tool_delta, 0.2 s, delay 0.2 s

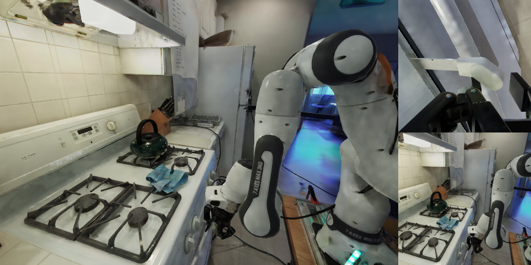R 69 577 456, -29 95 8, 69 27 -67, 34. Camera 451, 1 33 94, 100 -4 0

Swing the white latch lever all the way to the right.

R575483489501501457500
